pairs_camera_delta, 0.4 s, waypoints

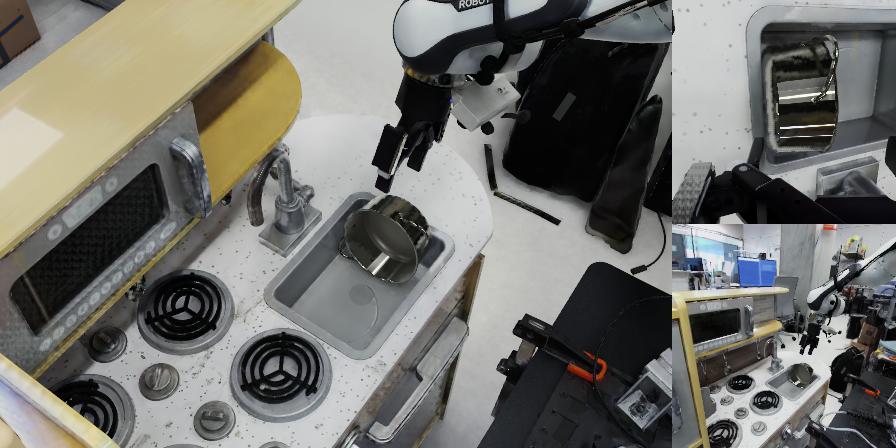R 88 -62 1181, -22 80 56, -55 37 -75, 84. Camera 997, 0 -61 -79

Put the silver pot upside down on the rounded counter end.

position x=-3 y=+51 z=+44 rotation rx=+0.0 ry=+0.6 rz=+0.2
